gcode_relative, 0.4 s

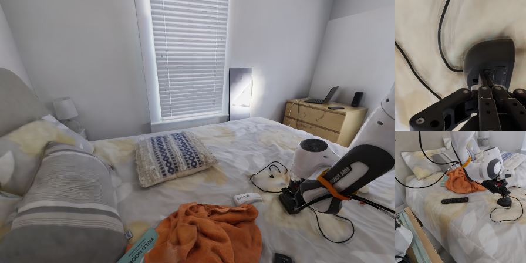R 651 -149 43, 20 -27 -94, 38 91 -18, 0. Camera 281 422 600, 88 -28 -38, -32 -95 -2

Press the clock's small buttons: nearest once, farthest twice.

G91 G1 X17.5 Y-6.4 Z6.6 A0.0 B0.0 C0.0 S0.3
